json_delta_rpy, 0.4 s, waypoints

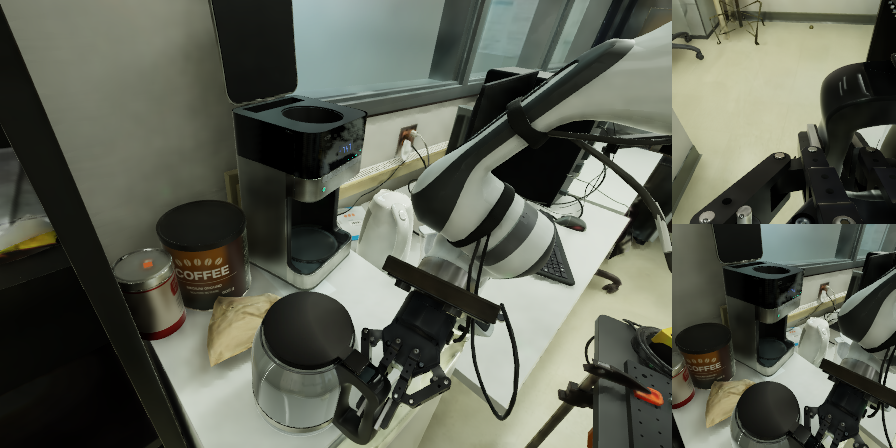R 488 308 108, 1 89 -45, 100 -3 -4, 19. Camera 430 520 523, 46 -70 -55, -80 -59 8

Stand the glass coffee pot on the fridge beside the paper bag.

{"arm": {"position": {"x": 11.3, "y": 23.0, "z": -3.2}, "rotation": {"roll": 1.9, "pitch": -2.5, "yaw": 3.4}, "grip": 0.00}}
